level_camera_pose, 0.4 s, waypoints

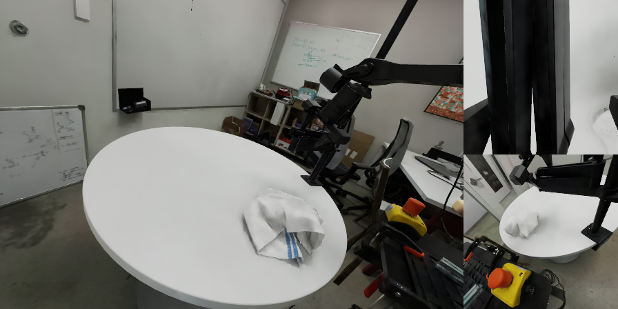R 320 145 609, -16 94 30, 45 34 -82, 76. Camera 371, 12 42 90, 96 -27 0
R580536402484594530545534418076

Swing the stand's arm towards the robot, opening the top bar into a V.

R584536396490597521558523422069
